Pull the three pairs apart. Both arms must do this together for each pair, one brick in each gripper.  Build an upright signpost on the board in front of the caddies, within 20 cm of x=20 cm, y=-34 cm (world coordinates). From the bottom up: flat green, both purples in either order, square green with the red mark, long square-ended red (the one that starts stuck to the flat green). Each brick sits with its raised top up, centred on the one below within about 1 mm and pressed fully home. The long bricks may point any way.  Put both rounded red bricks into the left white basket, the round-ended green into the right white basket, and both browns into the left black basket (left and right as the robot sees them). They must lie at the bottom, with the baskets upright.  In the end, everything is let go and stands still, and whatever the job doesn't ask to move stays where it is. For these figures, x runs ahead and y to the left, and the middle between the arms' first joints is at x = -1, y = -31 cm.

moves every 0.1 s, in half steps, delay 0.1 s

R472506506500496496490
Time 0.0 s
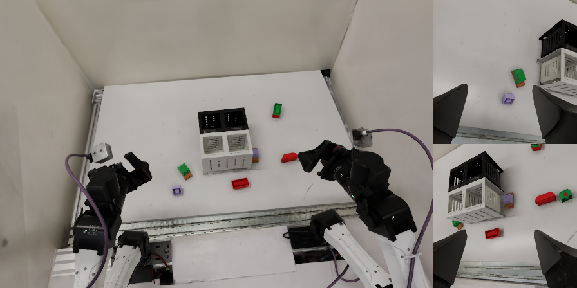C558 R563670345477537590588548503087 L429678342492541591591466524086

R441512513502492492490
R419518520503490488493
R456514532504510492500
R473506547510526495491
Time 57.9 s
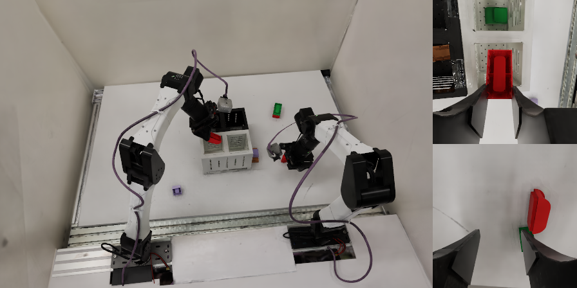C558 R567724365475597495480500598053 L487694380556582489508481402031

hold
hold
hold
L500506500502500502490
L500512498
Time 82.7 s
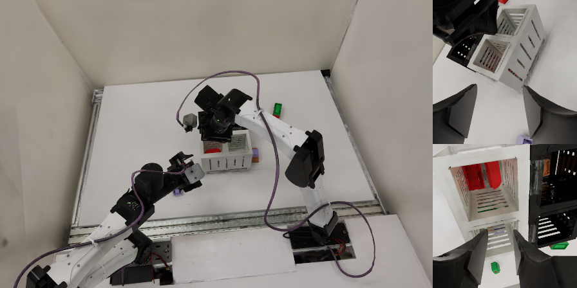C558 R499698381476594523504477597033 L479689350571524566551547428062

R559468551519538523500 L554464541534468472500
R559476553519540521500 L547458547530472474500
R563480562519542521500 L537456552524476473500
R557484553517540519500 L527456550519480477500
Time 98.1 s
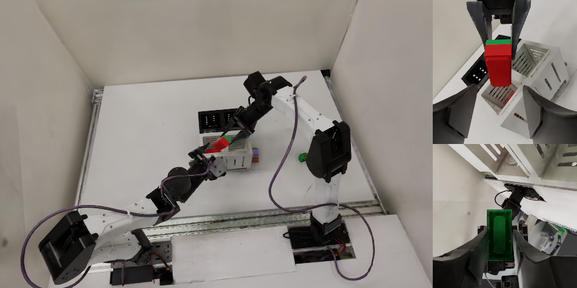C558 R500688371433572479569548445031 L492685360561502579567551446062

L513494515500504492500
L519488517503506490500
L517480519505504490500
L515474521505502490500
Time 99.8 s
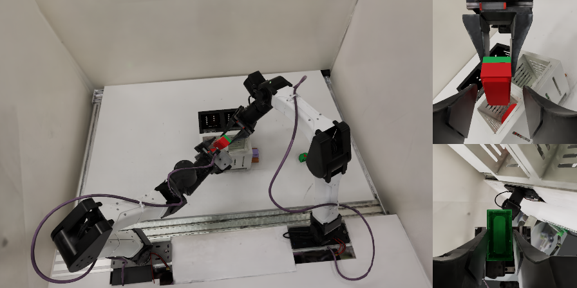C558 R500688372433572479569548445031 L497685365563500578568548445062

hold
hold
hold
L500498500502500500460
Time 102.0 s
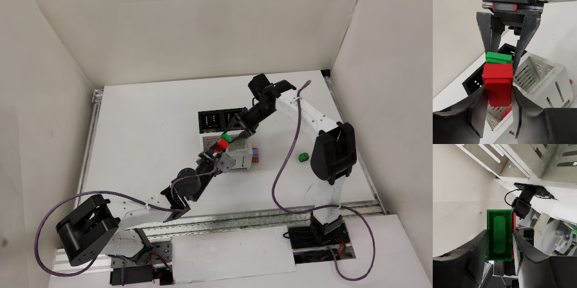C558 R501688373429568482561547436031 L497684363555493583576547454031

R512500507 L478506491502494502490
R508502502 L480512493500494502490
R508502502 L482518493500494504490
R508502502 L482520493498494504490
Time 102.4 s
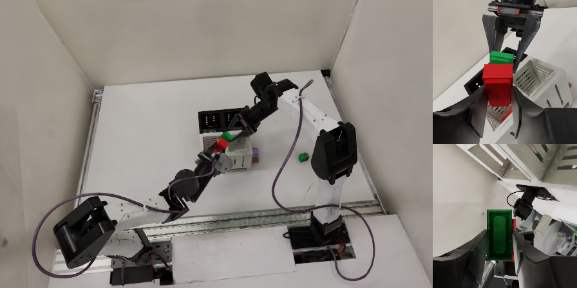C558 R502688374428568483560548436031 L497682363555491583576546455031

R508502502 L484516495500494504490
R508502500 L490506495
R508504500 L494500500
R506504498
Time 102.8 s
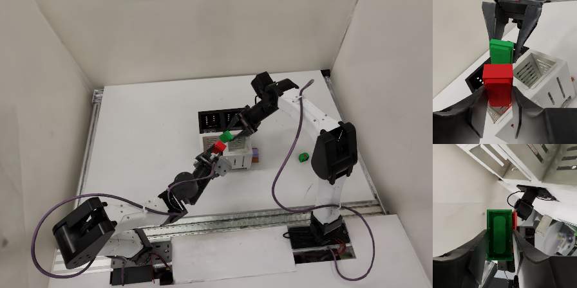C558 R502688375428568484560548435031 L495685362553493585577547456031

R502504498
R502502498
R500502498
hold
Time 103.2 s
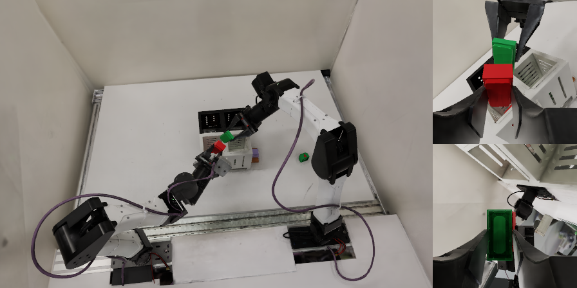C558 R503688375429568483560547435031 L494684362552492585577547457031

hold
hold
R509504484499504510490 L470502504484496503490
R518508469497508518490 L439506509469492508490
R520506467497508520490 L440506507469492508490
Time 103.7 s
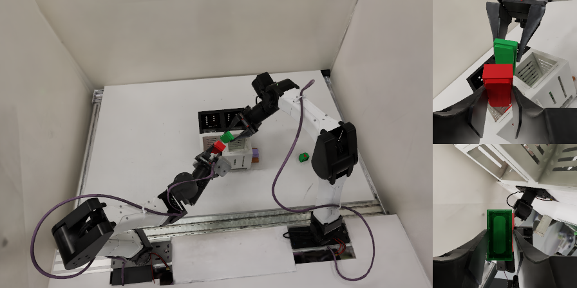C558 R504690374429568483560546434031 L493684362552494585577548457031

R520484463500512530490 L433514512457490510490
R516466467504514540490 L441532513447492513490
R521474453502514544490 L431548514437492517490
R523476451497514546490 L419550512435490516490
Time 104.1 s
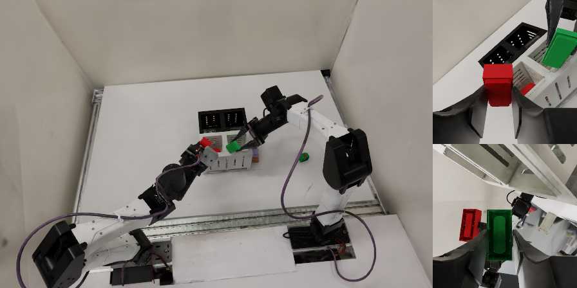C558 R509694367423562485552548430031 L481682364545507589579544457031

R520480457499514548490 L424562506431492514490
R520484457499514548490 L430574500429492514490
R521488455499514548490 L436580498427492514490
R523486455499514550490 L440582497427492512490
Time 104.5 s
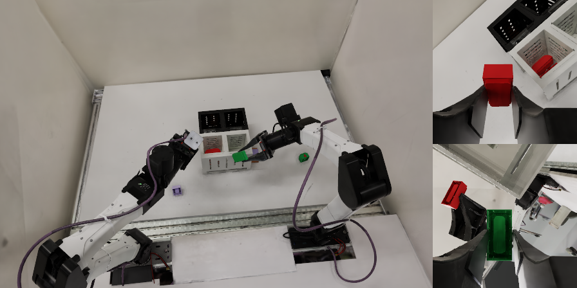C558 R514697359413549491538553424031 L467687368536532588580537454031

R523486455501512550490 L444578497429492510490
R525486455501512550490 L446572495431490508490
R516478473504506540490 L452566495433488508490
R507468486506502528490 L456560498435488508490
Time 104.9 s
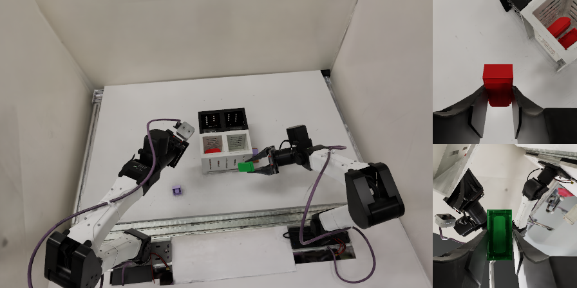C558 R519701351406533498521555419031 L457697370526559576581529449031

R498458500509498521490 L458558500435486508490
R498466498507496514490 L458558498436486506490
R500476492503496510490 L460556498437484509490
R501482490501494510490 L462556496437484509490
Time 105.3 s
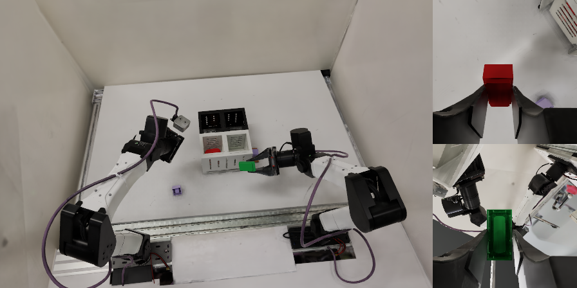C558 R519698352403526501515559420031 L450706373517579559584520449031

R503486490502496508490 L468554494435484508490
R502492492 L470552494435482508490
R502500494 L474550493435482508490
L477552489435480508490
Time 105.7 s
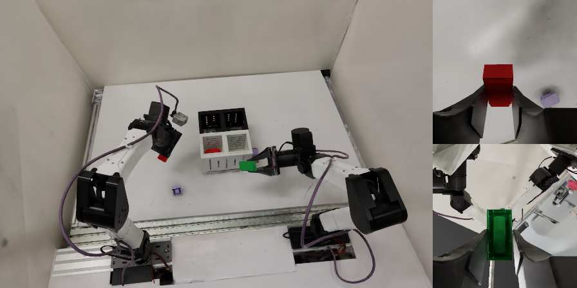C558 R519696351402522499514560421031 L445714377508593537586512451031

L479556485435480510490
R500504500 L481556481439480511490
R500504500 L483548477447482509490
L486538471460484508490
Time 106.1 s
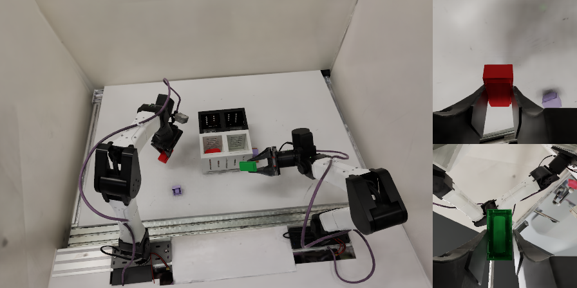C558 R519696350402521499514560421031 L444723380503599514589504454031

L486528471472486506490
L487522473480488505490
L489520479484490503490
L489524479484490503490
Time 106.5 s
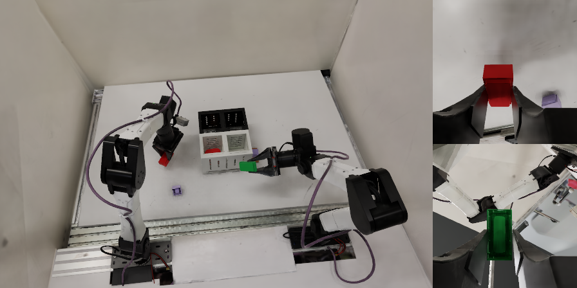C558 R519696350402522499514560421031 L443727379501600506590502456031

L489528477484492503490
L489532477484492503490
L489534477482492503490
L487532475482492503490
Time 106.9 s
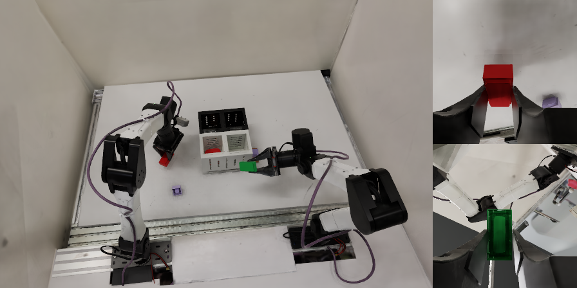C558 R519696350402522499514560421031 L443729380501600506590502456031

L487526473482492503490
L487520473484492503490
L489514473484492503490
L489514473484492503490
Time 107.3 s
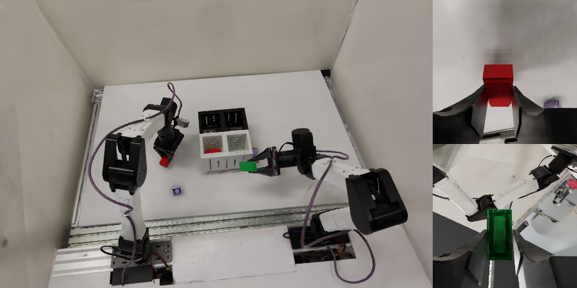C558 R519696350402522499514560421031 L443731380500600505590502456031

L490514471484492503490
L489512473486492503490
L491508477488494503490
L495504482492498502490
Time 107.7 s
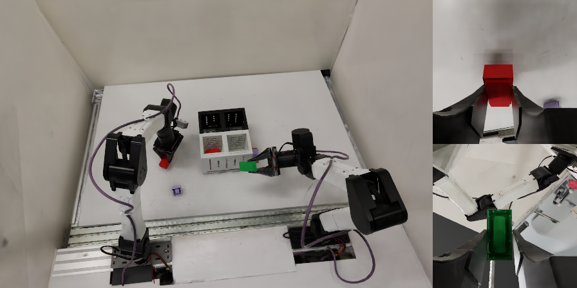C558 R519696350402522499514560421031 L442732379500600502591501459031

L499502488
L500500494
hold
hold
